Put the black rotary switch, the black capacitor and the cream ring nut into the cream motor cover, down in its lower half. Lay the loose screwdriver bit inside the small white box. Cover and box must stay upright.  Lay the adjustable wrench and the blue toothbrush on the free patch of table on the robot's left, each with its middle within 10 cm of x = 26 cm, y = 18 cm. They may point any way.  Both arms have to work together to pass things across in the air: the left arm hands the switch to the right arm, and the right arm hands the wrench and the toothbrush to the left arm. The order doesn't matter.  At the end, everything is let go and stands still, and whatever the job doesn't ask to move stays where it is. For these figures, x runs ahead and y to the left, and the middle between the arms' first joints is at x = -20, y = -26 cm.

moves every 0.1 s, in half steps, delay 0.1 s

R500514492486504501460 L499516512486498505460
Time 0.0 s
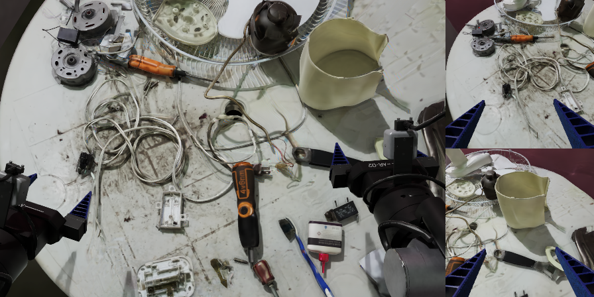C572 R562695315492556583600502509104e566693210 L430700298528558576595496468104e402672185

R501530482472510500460 L497534524472496508460
R499530484470510500460e535486550 L500536532468498510460
R497530484470508500472e545482550 L498538532466498510466
R501532482468508498484 L496536534469498512479
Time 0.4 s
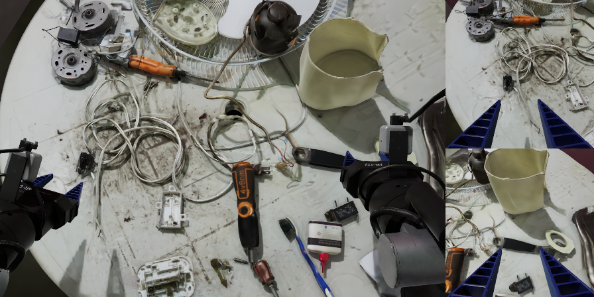C572 R563702311497573569600503500047e572690219 L430708303522576561596495472043e397672204

R497532482468510500495 L496538534467496512493
R499532482468510498500e627434553 L498540532466496510500
R503532480468508496500e637416557 L498538532466496510500
R511534479470510494500 L498540530466496510500
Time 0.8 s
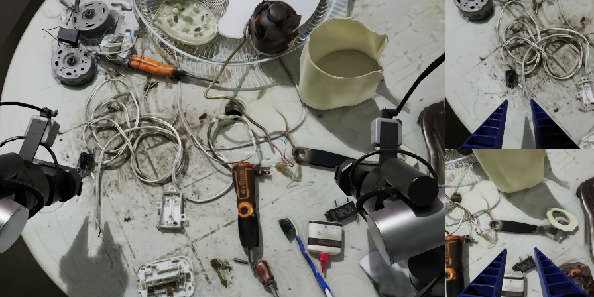C572 R562709306502587549600503491042e585681229 L428716310514590540597496476036e396669227

R503532484472512498500 L496538532466496510500
R503526486478518501500e526458533 L498534528468496510500e523468589
R505522488484524503500e517470523 L499530524472496508500e524464577
R503520488488526505500 L493524520478496507500
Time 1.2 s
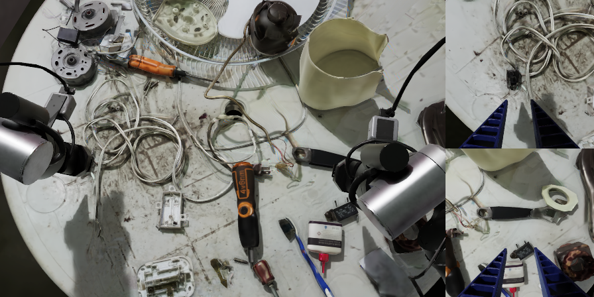C572 R563715302506594533597502477042e594672237 L428724316506598519598498479036e402664245

R501520490490530507500 L497522516482498505500
R497520490490532509500 L499518512484498505500
R499520488490532507500e504490508 L497514510486498505500e520476539
R499520488490530507500e506490508 L498512508490498505500e514474531
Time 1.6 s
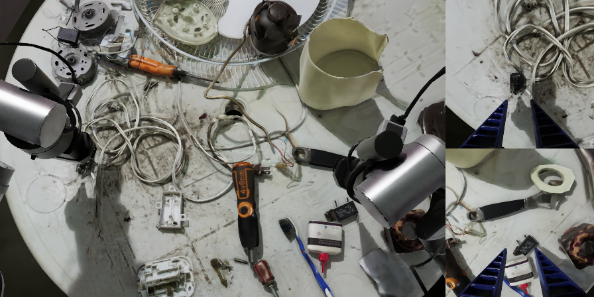C572 R563719300508597524589505454042e594671238 L428728318503600508598498480036e407661254

R501518490490530507500 L494510508492498504500
R501518490490532507500 L500508506492500502500
R499518488492532506500e506492504 L500506504492500500500
R499520488492532506500e512488503 L498506504
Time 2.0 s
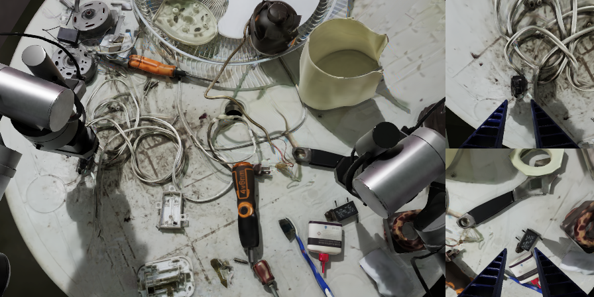C572 R562723297507599516575505434042e594670239 L427729320501600502598500481036e410658259

R503520490490530507500 L498506504496498502500
R501518490490530509500 L502504502e499482510
R499518490492530506500 Le492480506
R500512492494518504500e516482503 L494498500
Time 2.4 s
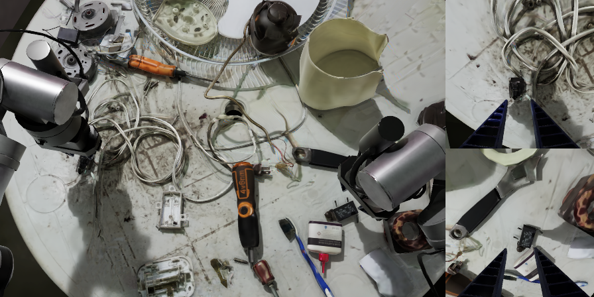C572 R563727295505600508558504419042e595669239 L427730320500600501598500481036e411656261

R500510492494516504500e524474507
R506510496496518502500
R500508496496512502500
R500508496496512502500
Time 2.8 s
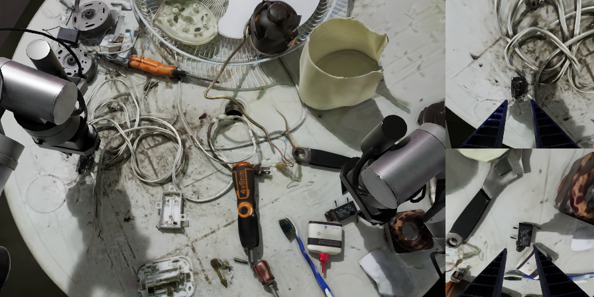C572 R563729294503600504549502413042e597666240 L427730320500600501598500481036e411655261

R498508494496514502500e518478505
R500506494496510502500e524470507 Le492486502
R506504500498506500500 Le492484502
R500506498498510502500 L494500500
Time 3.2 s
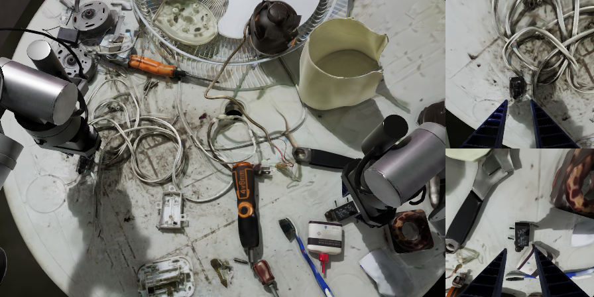C572 R563730293502600502542501409042e600664240 L427730320500600501598500481036e410654261

R500506496498510502500
R500506496498508502500e514478505
R498504498e514476507
R506500502
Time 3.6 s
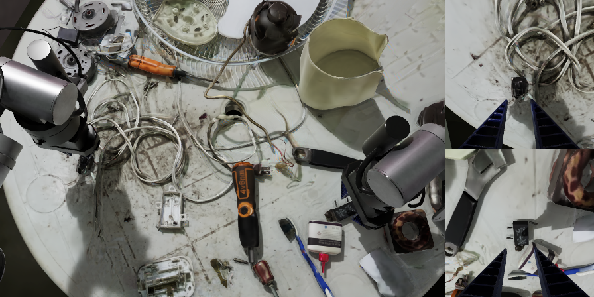C572 R563731292500600500536500407042e601662240 L427730320500600501598500481036e410653261

hold
hold
hold
hold
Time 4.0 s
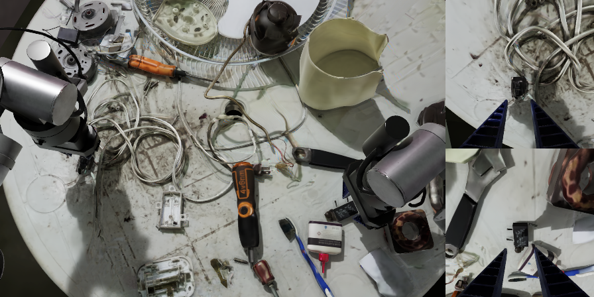C572 R563731292501600500536500407042e601662240 L427730320500600501598500481036e410654262

R500522500500498500500 L500522500500506500500
R502544500500496500500 L500544502500510500500
R502548494498494500500 L500548498498510500500
R502540494 L496540496498508500500
R500528496 L496528498
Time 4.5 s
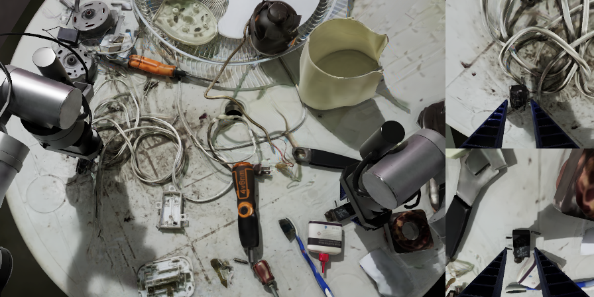C572 R563739293501600501539500408042e600663240 L427738321501600501597500475036e412656262

R498522496 L498522496
R498512498500498500460e502496502 L500512498500500500464
R500506496500498500460e504492504 L500506498500500500464
R502500500500500500473 L500502498500500500475
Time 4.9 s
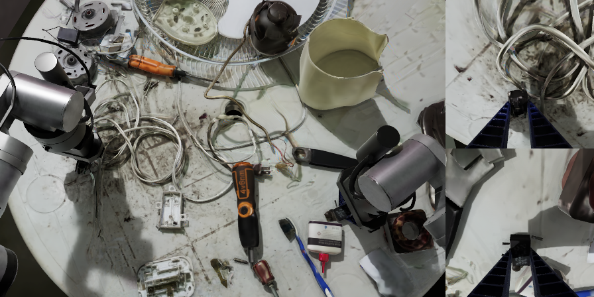C572 R563742292501600500539500408027e600664240 L427740321501600501597500475026e413657262

R500500500500500500474 L500502498500500500475
R500500500500500500474 L500502498500500500475
R500500500500500500474
R500474500 L500480498
R500450500 L500456498
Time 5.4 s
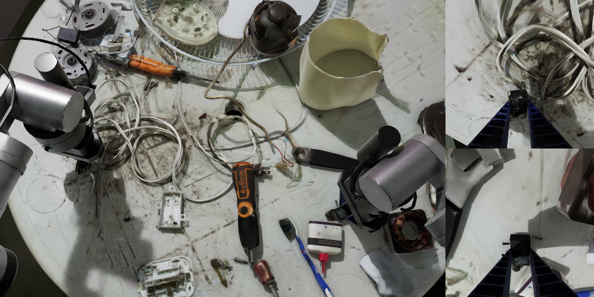C572 R563741291501600499539499408026e601662240 L427739320500600500597500475026e412655262

R498420506 L500424502
R498402504 L504406506
R498414508 L504418508
R500434506e517452515 L504436506
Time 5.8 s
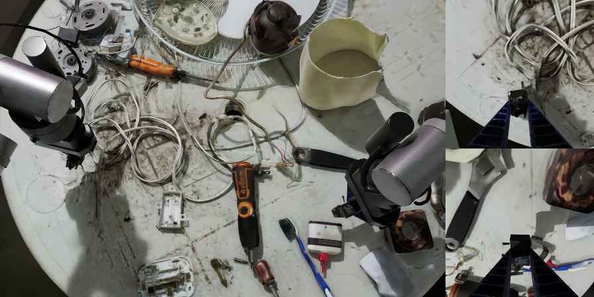C572 R563724292501600500539500408026e604656242 L427724320500600500597500475026e409651262

R500466502e515464509 L502466502
R502492504 L502488504
R498502498
hold
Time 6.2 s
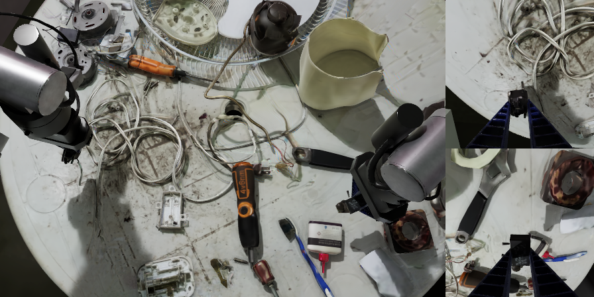C572 R563719292501600500539500408026e605651244 L426720320500600501597500475026e408649262

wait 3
R499484520504490498490
R498468540510480493490
R499456554514476491490
R497452558513472489490e490450535
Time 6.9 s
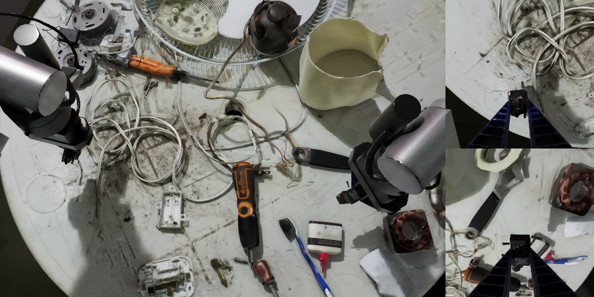C572 R563714299504600506550504414026e604648248 L427720320501600501597500475026e408649262

R499450562515472489490e490444535
R505448564515472489490
R503450564515472489490
R497452564515472489490
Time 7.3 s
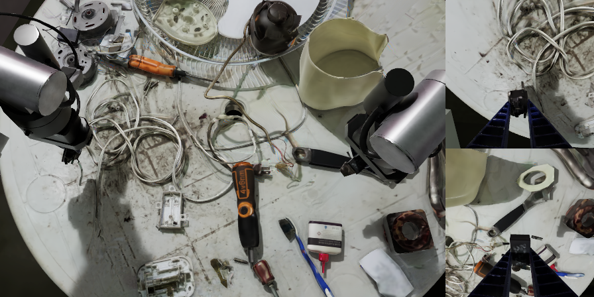C572 R563703313509598519568508427026e601640254 L427720320501600501597500475026e408649262

R497460558514474491490
R499468554512478491490e489466517
R501474550512480491490e489468515
R505474548512480491490
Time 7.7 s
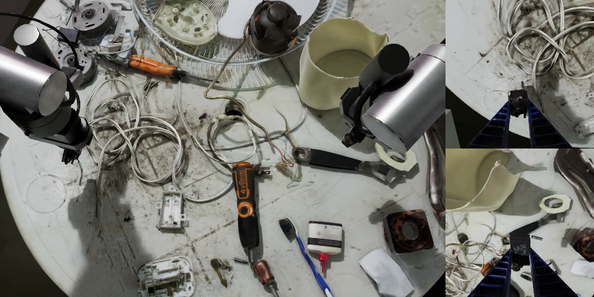C572 R561696324510595530581510442026e597634258 L427720320501600501597500475026e408649262

R503480550510482493490
R499482552510482493490
R499486552510480491490
R499490552512480493490
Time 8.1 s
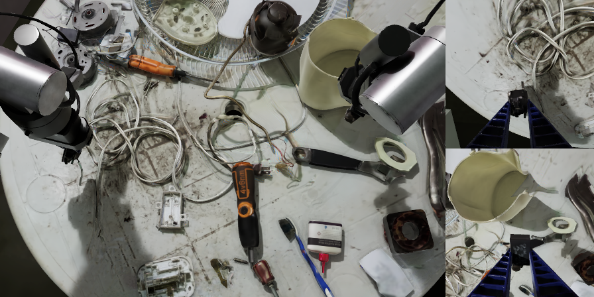C572 R562692335510592538589509456026e594632260 L427720320501600501597500475026e408649262

R499494552512482493490
R503494552510482491490
R499496552510480493490
R501498552510482493490
